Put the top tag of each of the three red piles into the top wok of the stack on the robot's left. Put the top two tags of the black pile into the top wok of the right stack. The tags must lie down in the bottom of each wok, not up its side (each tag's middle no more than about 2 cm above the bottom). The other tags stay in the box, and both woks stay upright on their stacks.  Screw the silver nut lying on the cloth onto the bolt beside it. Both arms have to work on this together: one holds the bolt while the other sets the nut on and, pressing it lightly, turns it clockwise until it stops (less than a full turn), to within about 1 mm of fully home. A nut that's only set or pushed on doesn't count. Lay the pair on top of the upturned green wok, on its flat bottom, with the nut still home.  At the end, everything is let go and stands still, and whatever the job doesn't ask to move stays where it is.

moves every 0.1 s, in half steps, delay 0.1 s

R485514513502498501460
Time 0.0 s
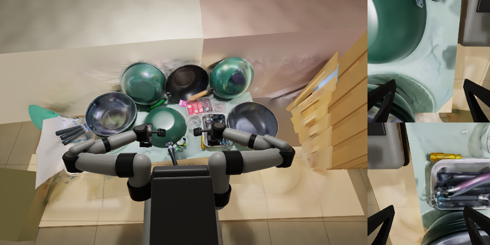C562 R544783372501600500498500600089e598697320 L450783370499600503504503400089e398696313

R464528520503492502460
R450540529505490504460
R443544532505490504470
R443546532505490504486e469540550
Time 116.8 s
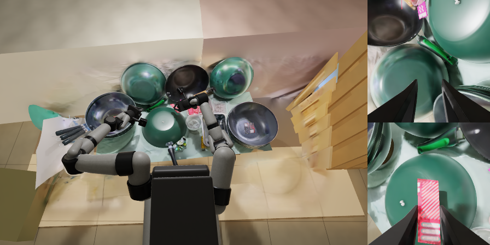C562 R488787427434573519568546557028e552750346 L443774414548563561463578449032e397700314

R446492471495482514500 L571506500508522493500
R447488474495482514500 L574514509506520495500
R456488481496486512500 L564512512506516495500
R469490488498490509500 L548518517504508498500
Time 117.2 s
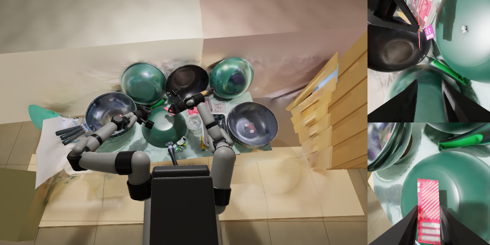C562 R479787422427568509558554561028e552748347 L455776414558558557459581458032e399705318

R473492489499492507500 L534524521
R476494492499494504500e503482510 L529524525
R479494494499496504500e504482511 L522520520
R490494500500496500500 L511518521
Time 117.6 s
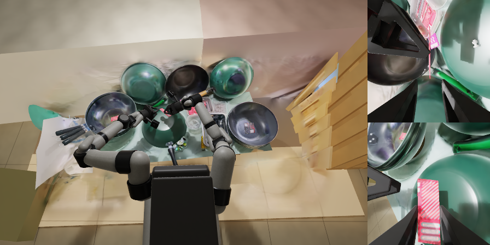C562 R472785418423563503550558564028e551747349 L464780417561557555459582461032e401711323

R500500503 L505518519
R496500499500498500500 L504514518
R494498498 L505512514
R494498498500498503500 L500510513
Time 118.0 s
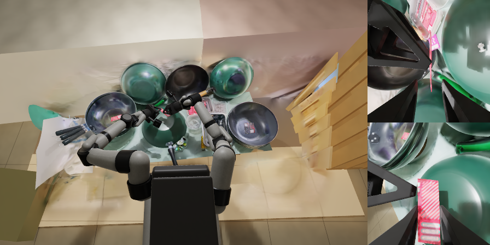C562 R472785419423564502550558564028e551745349 L466782419561557555459582461032e403714325

R496498499 L499510512
L497512513
L500512513
Re506488505 L500510513
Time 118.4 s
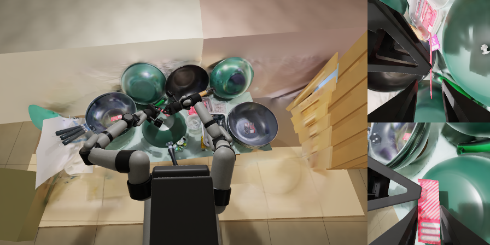C562 R472785418423563502550558564028e551745349 L468783421561557555459582461032e404715326

Re506488505 L497506510
R506500505 L494504508
R505502506 L492504507
R503502502 L489504507
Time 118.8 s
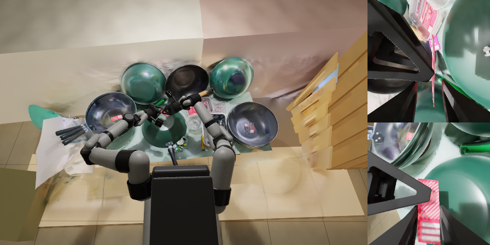C562 R471784418422563501548559565028e552744350 L468784421561557555459582460032e404716327

L495502504
L498502503
hold
hold
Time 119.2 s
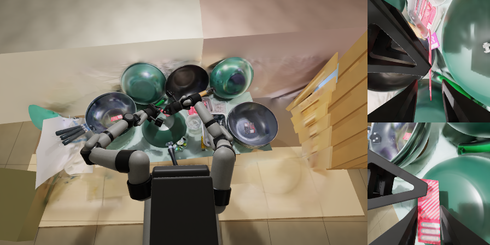C562 R472785419423563502549558565028e552744350 L467784422560557556459582460032e404716327

hold
hold
L500500500500500500469
L500500500500500500469
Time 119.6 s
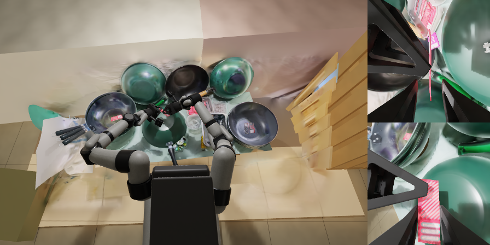C562 R472785418422563502549558565028e552744350 L467784422560557556459582460024e404716327

L500500500500500500483
hold
hold
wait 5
R500502500500500500514
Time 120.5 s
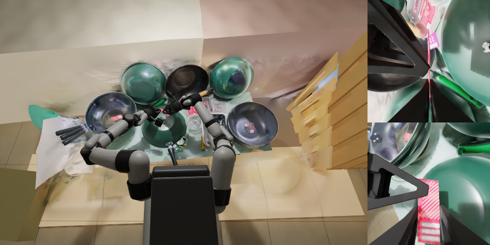C562 R472785419422563502549558565028e552744350 L467784422560558556459582460001e404716327

R500502500500500500505
hold
hold
hold
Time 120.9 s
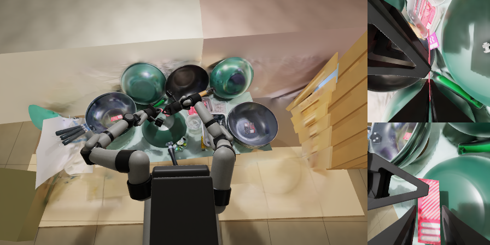C562 R472785418423563502549558565033e552744350 L467784422560558556459582460001e404716327

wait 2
R508488503 L492504501
R518480503 L485508503
R530488513502504494500 L470498502497492500500
R539496525504510488500 L462486496493488499500
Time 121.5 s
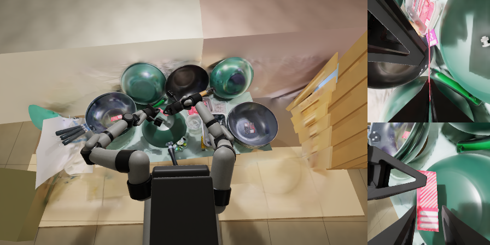C562 R474785418423564502550558564033e553744350 L465785423558558557459582459001e404716326

R550506536508516483500 L442480496489480501500
R558510540509518479500 L422480503488472506500
R548510530506516482500 L439482501491478505500
R549514528506516482500 L442488503491480505500
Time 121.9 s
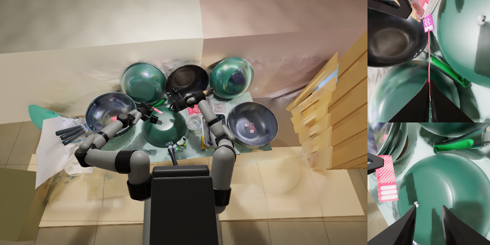C562 R484786426433573514564547560033e555743350 L452781423548562562467578447001e401710322

R555516533508518481500e512492501 L435492505486476505500
R548512530505514484500e513488503 L442492506489480504500
R551508532507514485500 L440490509491480505500
R553510536510518480500 L433492511489476504500
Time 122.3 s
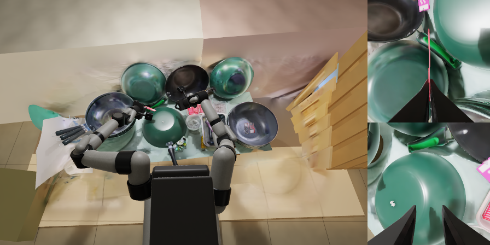C562 R493789431443579523574538555033e556743350 L443780424538568563473573438001e400706320

R545510533508516483500 L439492511490480503500
R544516531507516485500e499494504 L432490513491478505500
R547520534508518481500 L427488516489474504500
R541510529507514485500 L438486515492478504500
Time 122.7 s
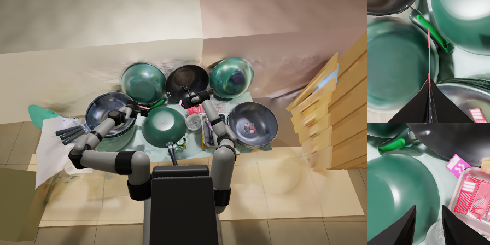C562 R506794439461585535586522545033e556743350 L430780427526574562483566427001e399704319

R532520527507514485500 L435492513492478504500
R535534533510518480500 L429500510489474504500
R526530522507514485500 L441498510492478504500
R519540515505514486500 L447500510490480503500
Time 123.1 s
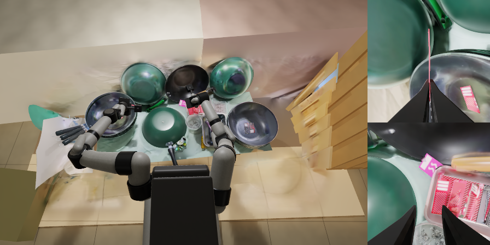C562 R513799444475587542592508538033e553744350 L416780428513579560494561421001e399703320

R522554520509520482500e456528494 L443510509488476503500
R516550512505516486500e458528493 L448508508492478504500
R500552500501508496500 L454516504492478501500
R501554506501504498500 L446526504489476501500
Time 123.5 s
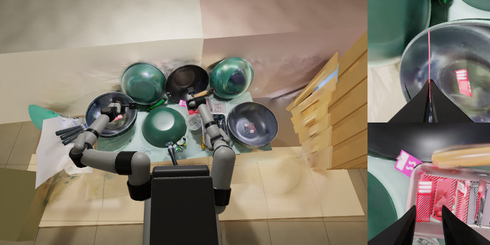C562 R517808447488587548596497529033e548747350 L407782429503583556503556417001e400704321

R505542506 L453524502490480503500
R499530502 L455532496490480503500
R494518508e480506500 L452542496489476501500
R491512508e478506498 L455538496489478501500
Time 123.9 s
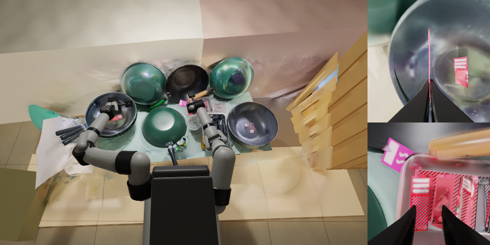C562 R519817447491587548596495527033e545747350 L396787430493586551516551416001e402707324

R490518500 L456540494489478501500
R489522494 L454544497488476503500
R494516498 L462538496490482503500
R496506499 L477540497493490499500
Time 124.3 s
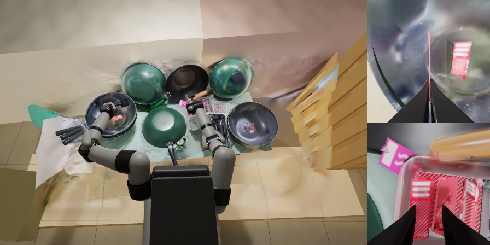C562 R518820447490587549596495527033e542747350 L386794429483589542529545416001e404712329

R494498501 L480540500496494499500
R496498502 L481540498
L492532497498500499500
R495496504 L500524500
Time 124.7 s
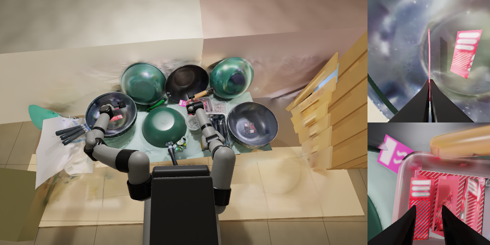C562 R518821447490587548596496527033e542747350 L380802428480590538534543416001e407717332

R496496502e492510494 L502520504
Re492510494 L499518504
R496504495 L500516503
R496506495 L502512504
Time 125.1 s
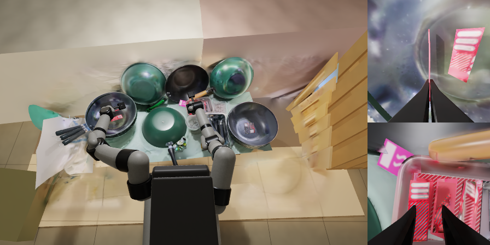C562 R518821448490586549596496527033e541748350 L379805428479590537535543416001e408720333

L504512505
L502512504
L503514502
L503510502
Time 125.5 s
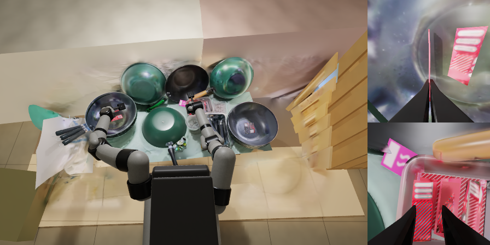C562 R517821448489587549596497527033e541748350 L378807429479590538535543417001e409721333

L505506504
L506502505
L506500505
L506502505
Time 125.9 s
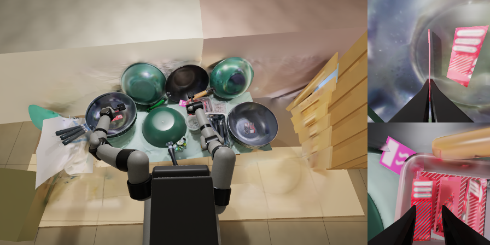C562 R518821447489587549596496527033e541748350 L378808428479590538535543417001e410722334

L505500504
hold
hold
hold
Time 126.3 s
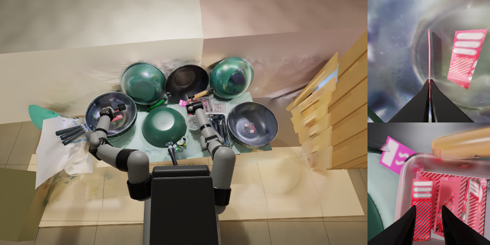C562 R518821447489587549596496527033e541748350 L379808429481590538534543416001e410722334

hold
hold
R498502499 L502500501500500500532
R496504499500500503500 L500500500500500500532
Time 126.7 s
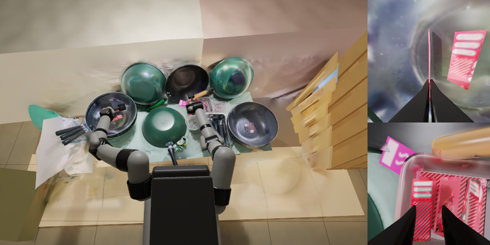C562 R518821447489587549596497527033e541748350 L379808429481590539534543416009e410722334

R496506499 L500500500500500500523
R496504499499502504500 L500500500500500500505
R494500501
hold
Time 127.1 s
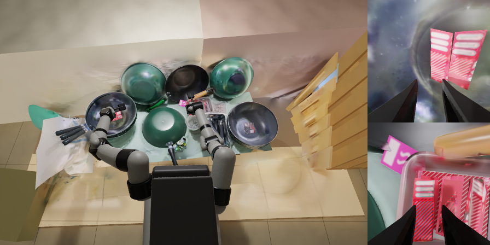C562 R517822447488587548596498527033e540748350 L379808429481590539534543416032e410722334

hold
hold
R498498503
R499498504
R499498504
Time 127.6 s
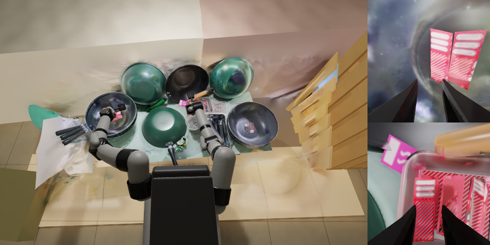C562 R517822447488587548596499527033e540749349 L379808429481590539534543416032e410722334

hold
R500496503
R500496503
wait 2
R500498503500500500515
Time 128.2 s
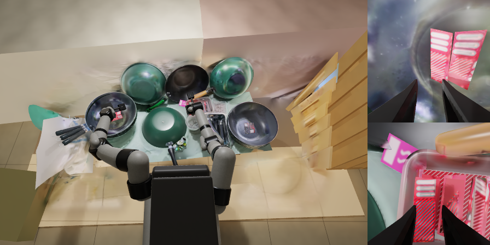C562 R517823447488587548596499527033e540749350 L379808429481590539534543416032e410722334

R502498501500500500515
R500502500500500500508
R500508497
R498508499
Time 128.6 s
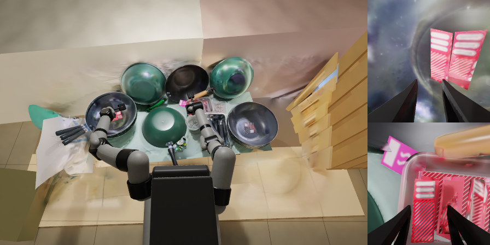C562 R517822447488587548596499526046e540748350 L379808429481590539534543416032e410722334

R500508497
R498504499
hold
hold
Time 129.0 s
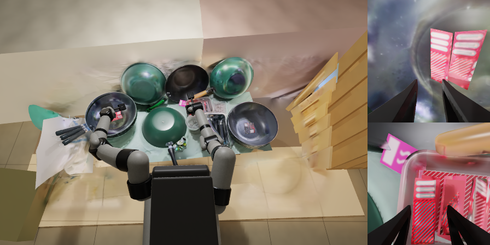C562 R517823447488587548596499526046e540748350 L379808429481590539534543416032e410722334

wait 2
R500504500
R500504500
R498504499
hold
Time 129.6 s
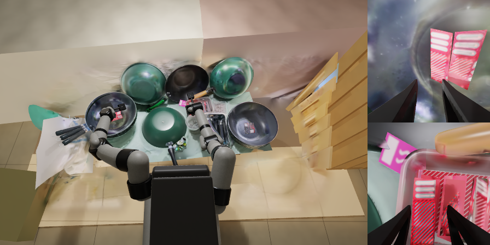C562 R517824447488587548596499526046e539748350 L379808429481590539534543416032e410722334

hold
hold
hold
R498500499500498500477
R498500499500498500477
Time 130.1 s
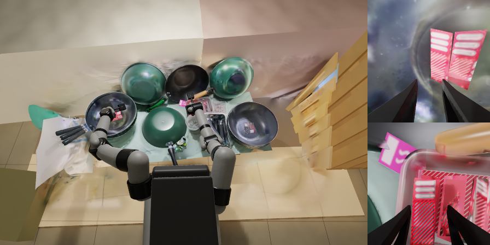C562 R517824447488587548596499526035e539748350 L379808429481590539534543416032e410722334

R500500500500500500489
hold
hold
hold
R503500500500500500506
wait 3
R500496500 L511484493503508500500
R500490500 L524470486506516499500
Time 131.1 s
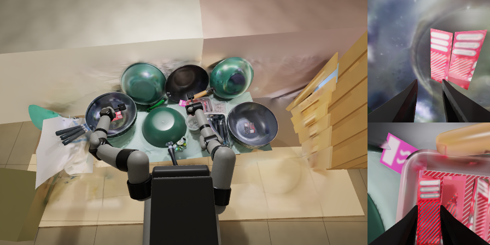C562 R517824447487587548596499527028e540748350 L380808429481590539533544416032e409721333

R500484500 L527454475507522498500
R502484497 L527440475511524496500
R505490494 L520438480512520497500
R503472492 L530438475512524497500
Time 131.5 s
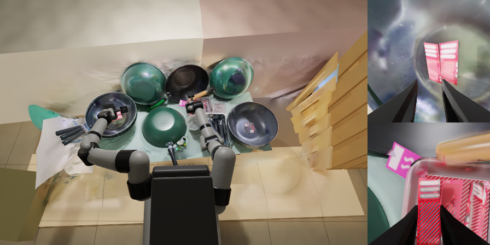C562 R516820448487586549596500527028e541748350 L387799425490588547520548415032e402713324

R501450493 L547434466512532497500
R488424486495490509500 L554434466515534497500
R481410475491478518500e541500493 L552434472515532497500
R480422474490476520500 L556452477512528497500
